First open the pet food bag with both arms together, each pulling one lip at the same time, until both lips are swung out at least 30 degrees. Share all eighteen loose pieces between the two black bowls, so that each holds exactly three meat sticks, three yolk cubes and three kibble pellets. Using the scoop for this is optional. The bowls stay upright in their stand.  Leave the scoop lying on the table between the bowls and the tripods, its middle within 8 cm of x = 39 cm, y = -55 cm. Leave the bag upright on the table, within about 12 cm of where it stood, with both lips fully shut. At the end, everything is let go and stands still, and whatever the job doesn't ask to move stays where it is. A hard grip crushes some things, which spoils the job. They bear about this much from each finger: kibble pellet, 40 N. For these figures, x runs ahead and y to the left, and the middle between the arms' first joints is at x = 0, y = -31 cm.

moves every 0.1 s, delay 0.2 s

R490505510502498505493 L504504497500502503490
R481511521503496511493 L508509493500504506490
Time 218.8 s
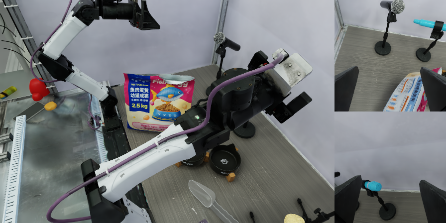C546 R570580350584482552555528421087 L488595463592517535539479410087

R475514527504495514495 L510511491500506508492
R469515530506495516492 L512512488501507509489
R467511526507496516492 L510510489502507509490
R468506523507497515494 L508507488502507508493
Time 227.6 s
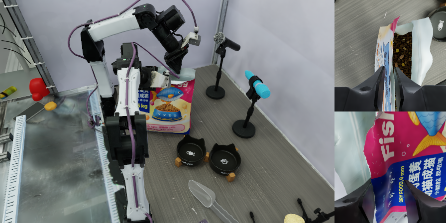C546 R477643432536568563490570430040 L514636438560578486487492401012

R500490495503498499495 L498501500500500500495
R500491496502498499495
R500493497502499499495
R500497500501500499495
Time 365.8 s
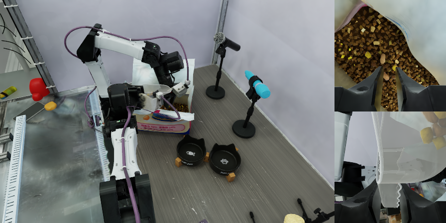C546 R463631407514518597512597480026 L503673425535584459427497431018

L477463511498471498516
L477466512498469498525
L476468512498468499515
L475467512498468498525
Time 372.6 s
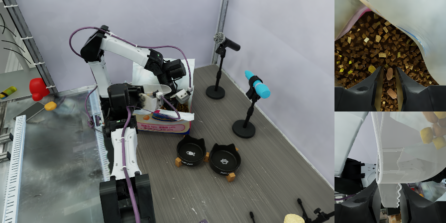C546 R463631407514518597512597480026 L507684424536584459427498431016

L498502501
L498502501
L498502500
L498502500
L498502501
L498502501
L498502501
L498502501
L498502501
L498502501
L497500501
L497499502
L497500502
L497501502
L497501502500500501484
L497501502500499501484
L496501501500499502491
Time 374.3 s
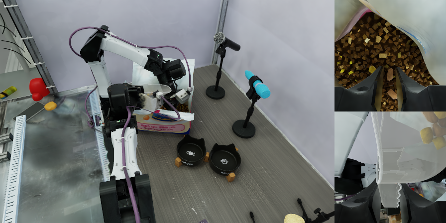C546 R463631407514518597512597480026 L507684424537583459427498432013

L497501502501499502494
L497495502501499502494
L497489502501499502494
L497475502
L498461502
L502462501
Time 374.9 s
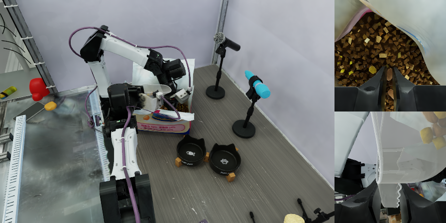C546 R463631407514518597512597480026 L506684425536584458427497432007

L506468500500499496494
L505480500500499496494
L505483500500499496494
L508482500500499495494
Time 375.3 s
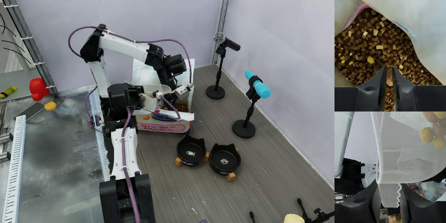C546 R463631407514518597512597480026 L505679425532585459427495432007

L509482500500499494494
L509483500500499494494
L507486500500500495494
L505491500500500497494
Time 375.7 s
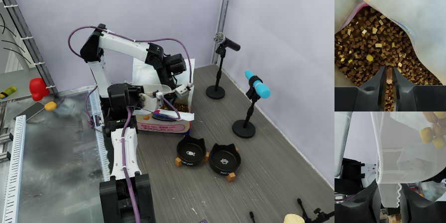C546 R463631407514518597512597480026 L505677425532585459427495432007

L503496500
L500501500
L499502500
L499503500
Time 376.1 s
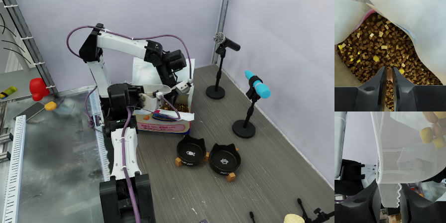C546 R463631407514518597512597480026 L507674425536584459427498431007

L499502500
L499502500
L499502500
L499502500
L499502500
L499502500
L499502500
L495478500498499498494
L490454500495497496494
L486430500493496493494
L485414500491495490494
L480414498489496492494
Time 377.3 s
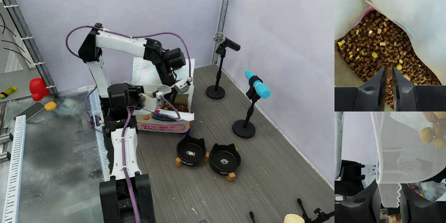C546 R463631407514518597512597480026 L505669426537584459428498431007

L477422496489496496494
L474429490488496498494
L472431484487496497494
L469440468489496499494
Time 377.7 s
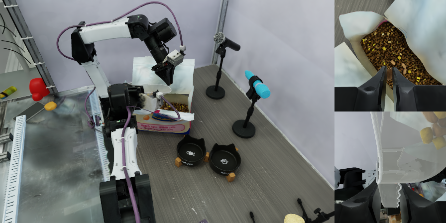C546 R463631407514518597512597480026 L503641427551574457432505427007

L467447454491496501494
L469467445494497503494
L476484451496494504494
L485499460498491505494
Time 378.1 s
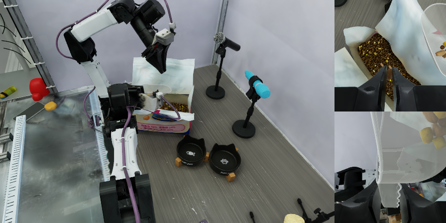C546 R463631407514518597512597480026 L495621417555567451432502427007

L494501473499490504494
L499510479499490501494
L504518483499491500494
L505523482499493499494
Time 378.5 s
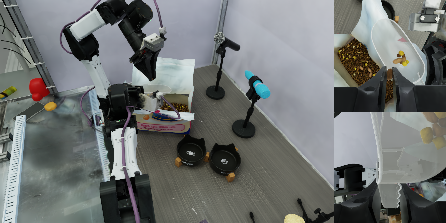C546 R463631407514518597512597480026 L487619403552569450432499427007

L505517482497494497494
L508505486496495495494
L509499490495495494494
L509496493496496494494
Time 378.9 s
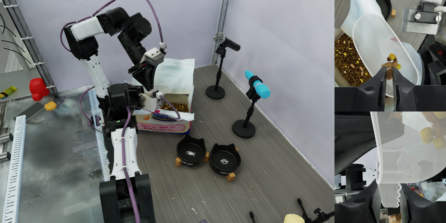C546 R463631407514518597512597480026 L485628399551573454435498424007

L508497494496497495494
L507497494497498496494
L507496494497499496514
L506496494497499497509
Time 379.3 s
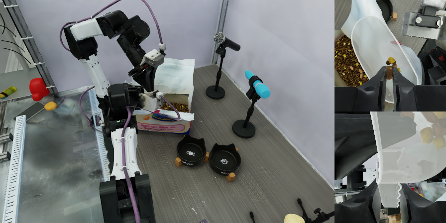C546 R463631407514518597512597480026 L486629398553572455437499423007

L506486494497499497508
L505475495497499497500
L505475495498499497500
L503482496
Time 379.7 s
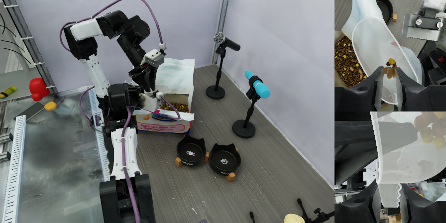C546 R463631407514518597512597480026 L487628398554571454437498422016

L500497499
L499502499
hold
L501500498
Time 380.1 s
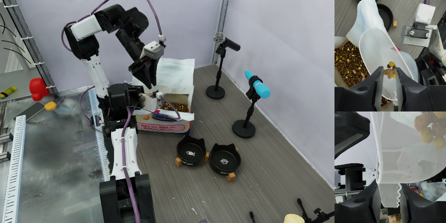C546 R463631407514518597512597480026 L488622397556568453437499422016

L502499498
L501498499
L501497500
L500498500
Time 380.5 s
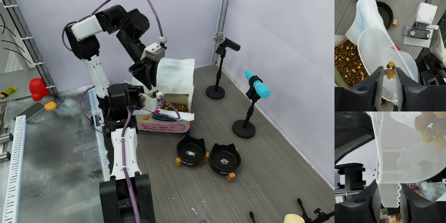C546 R463631407514518597512597480026 L488623397556569454437499422016

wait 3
L504494513499497500500
L507488527499493500500
L509485534500491500500
L510492541500491501500
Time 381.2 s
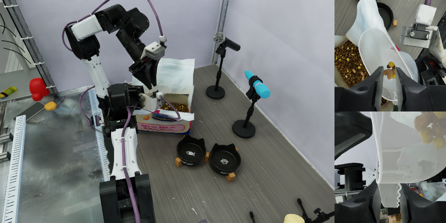C546 R463631407514518597512597480026 L488622398557569455439499421016

L509503541501493502500
L509511543502494504500
L504510530502498503500
L502519525501497502500
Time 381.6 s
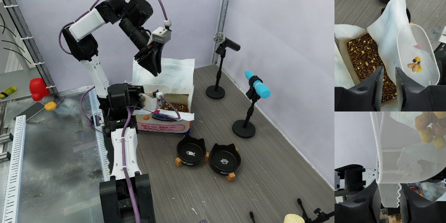C546 R463631407514518597512597480026 L493618411564567463452498412016

L503528523501496502500
L506531525500493501500
L513531523500488499500
L517533517500485497500
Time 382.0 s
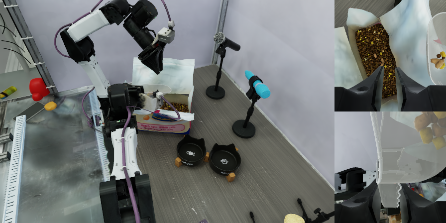C546 R463631407514518597512597480026 L494624421564571470460498408016

L515527511500487497500
L516529512500484496500
L518530510499482495500
L516535509499481496500
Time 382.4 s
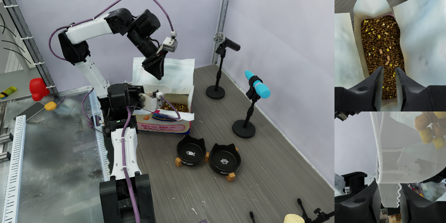C546 R463631407514518597512597480026 L495635426565573479471498404016

L516539508499480497500
L518538507499480496500
L517540508500480495500
L516540508500479495500
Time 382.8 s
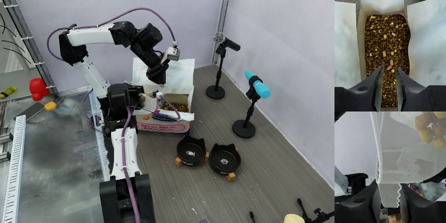C546 R463631407514518597512597480026 L498647429567574490487499401016

L516540508500479495500
L516537509500479494500
L514526508500483495500
L512524506500487496500
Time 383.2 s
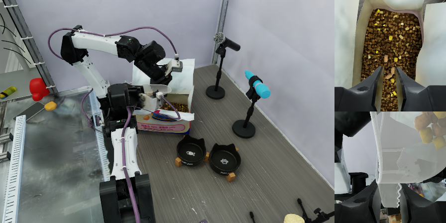C546 R463631407514518597512597480026 L500660430567574503504500400016

L511522505500490496500
L507525504500493497500
L505525504500494498500
L505520503501495499500
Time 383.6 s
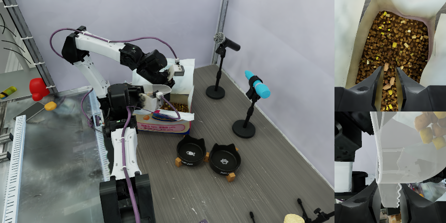C546 R463631407514518597512597480026 L502667431568572511516499401016

L505517503501496499500
L503516503501496499500
L501517504501497499500
L501517504501497500500
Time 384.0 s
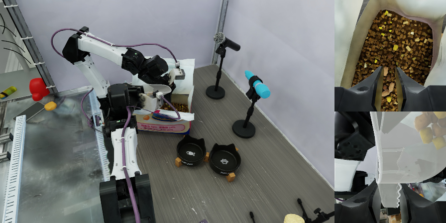C546 R463631407514518597512597480026 L504671431569572513520499402016

L501516503501497500500
L501513503501497500500
L500512503
L499510503
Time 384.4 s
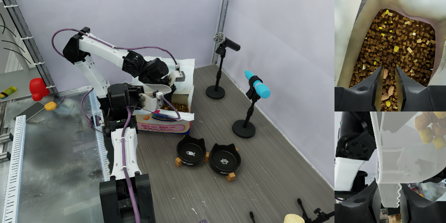C546 R463631407514518597512597480026 L504674431569571514521499402016

L499509503
L498510503
L498510504
L498509503
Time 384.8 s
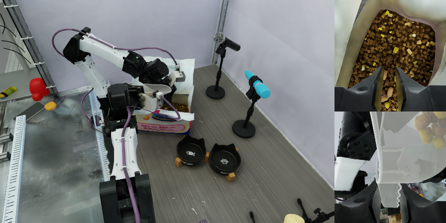C546 R463631407514518597512597480026 L504674431569571514522498403016

L499505502
hold
hold
hold
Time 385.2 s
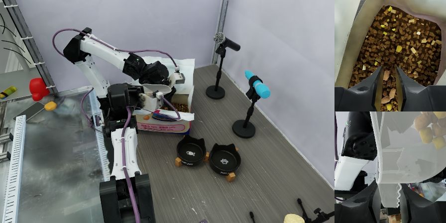C546 R463631407514518597512597480026 L504677432568572516523500403016

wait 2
L504505500
L507509500
L510512500
L510511500
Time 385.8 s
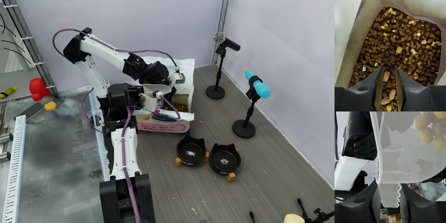C546 R463631407514518597512597480026 L504677432568571516523500403016

L509506500
L507504500
L504505501
L502506501
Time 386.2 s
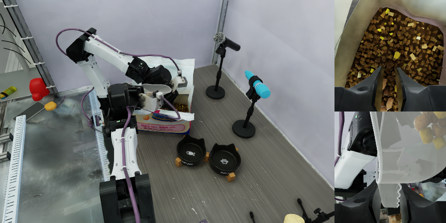C546 R463631407514518597512597480026 L506681431568572516523500403016

L501506501
L502504501
L502503501
L502502502
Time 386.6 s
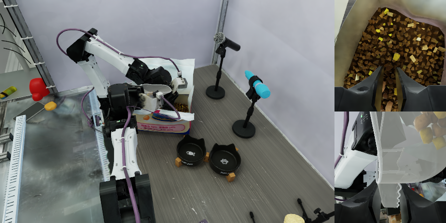C546 R463631407514518597512597480026 L506683431568571516523500403016

L501502502
L501502502
L501503502
L501503502
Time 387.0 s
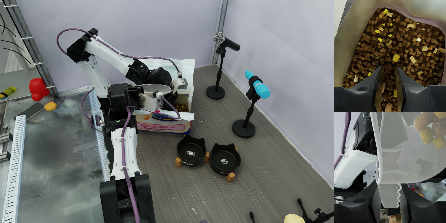C546 R463631407514518597512597480026 L507683431569571516523500403016

L501502501
L500501501
L500502502
L500502502
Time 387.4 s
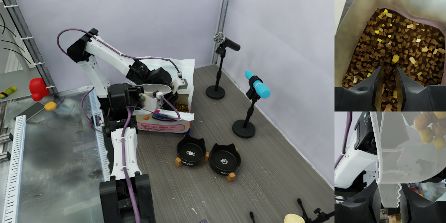C546 R463631407514518597512597480026 L507683431569571516523499403016

L500502502
hold
L499502499
L499501499
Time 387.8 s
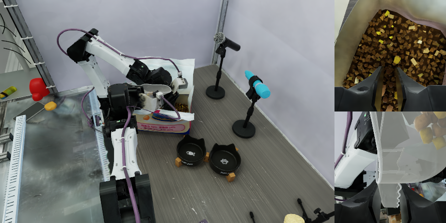C546 R463631407514518597512597480026 L507683432569571516524499403016

L499501499
L499501499
L499501499
L498501499
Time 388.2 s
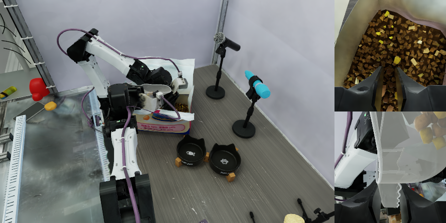C546 R463631407514518597512597480026 L507683432569571516523499403016

L498501499
L499501500500500501484
L499501500500500501484
L498501501501500501491
L498501501501500501495
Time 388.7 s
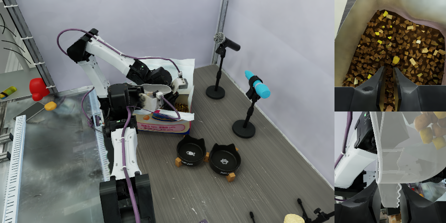C546 R463631407514518597512597480026 L507683431569571515523499403008

L498501501501500501495
L498501501501500501495
L498495501
L498488501
L498474501
L500461501
L504462500500500497495
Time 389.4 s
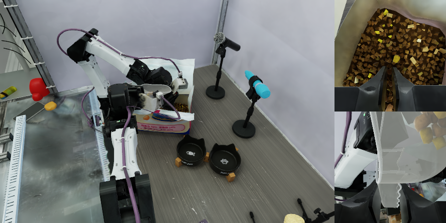C546 R463631407514518597512597480026 L507683432567572516523500403006

L505470500499500495495
L502482500499500496495
L503485500499499496495
L505483499499500494495
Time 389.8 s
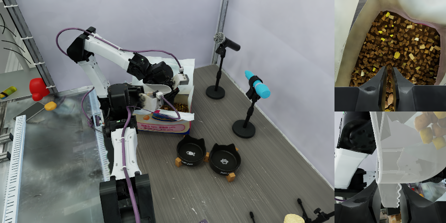C546 R463631407514518597512597480026 L506678432565574516522502403006

L507482498498500493495
L508482498498500493495
L508485498498499494495
L506491498499500496495
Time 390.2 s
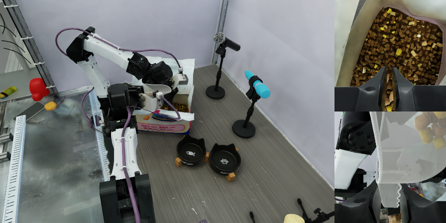C546 R463631407514518597512597480026 L505677432565574516522502403006

L504497499
L502500500
L502500500
hold
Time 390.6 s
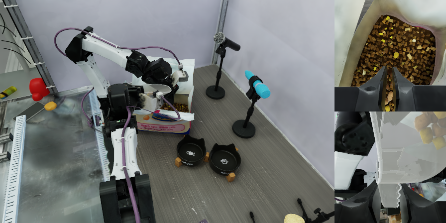C546 R463631407514518597512597480026 L507674432568572516522500403006

hold
hold
L499502500
L499502501
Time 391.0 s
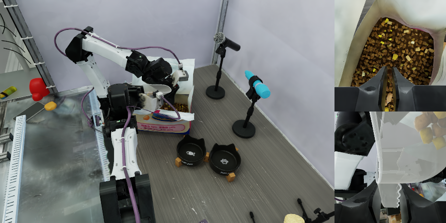C546 R463631407514518597512597480026 L507673431569571515522499403006

L499502501
L499502501
L499502500
L494480498500507501495
L489458496500515500495
L485437493500522500495
L482426491499526499495
L477431490500529502495
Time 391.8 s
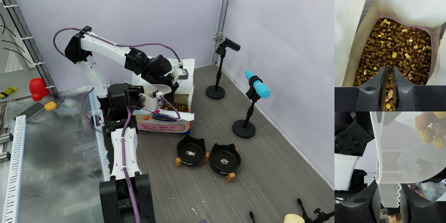C546 R463631407514518597512597480026 L507667431570570511516499401006

L473441489502531506495
L471449487502532508495
L471453483502532508495
L471462477502532509495
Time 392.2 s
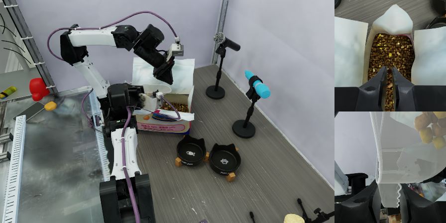C546 R463631407514518597512597480026 L505640430577564494494499400006

L471469473502532509495
L470479466501528509495
L470486460500524508495
L470490455500520508495
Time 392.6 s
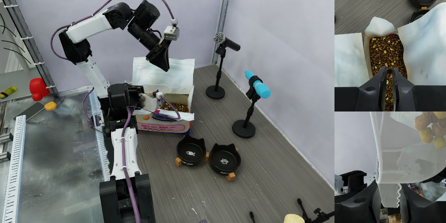C546 R463631407514518597512597480026 L501623426573564476468501405006

L473495452500517507495
L477499453500514506495
L479504454500510505495
L486505470500505505495
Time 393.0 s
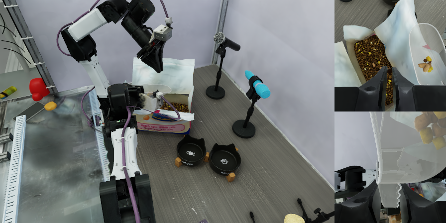C546 R463631407514518597512597480026 L494617412564566461447501415006

L491514478499501504495
L495521486499499503495
L496527485499500503495
L496524484
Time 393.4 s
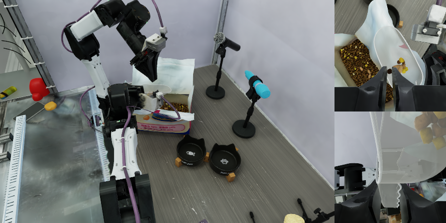C546 R463631407514518597512597480026 L489620401558568456439501421006

L499511487497500500495
L501505491496499499495
L501502494496499499495
L500503495497499500495
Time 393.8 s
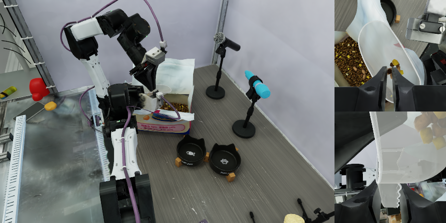C546 R463631407514518597512597480026 L488627399556570456438500422006

L499503496
L499502496498499501514
L499503496498499501510
L498492496498499501508
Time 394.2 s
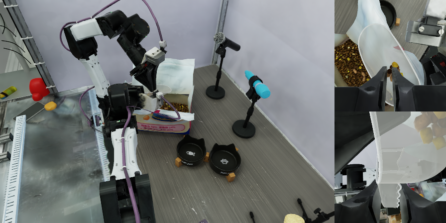C546 R463631407514518597512597480026 L488627398557569455438501422006

L498481496
L498481497
L498487498
L495501500501500504500
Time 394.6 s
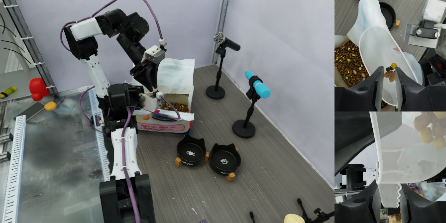C546 R463631407514518597512597480026 L489624397558567454438500421016

L495505501502500505500
L496504500501500504500
L497502499500500503500
L497501499
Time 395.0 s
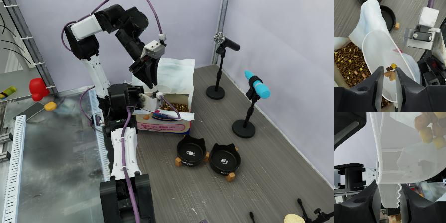C546 R463631407514518597512597480026 L489622397558568455438500421016

L498499499
L499498498
L500498499
hold
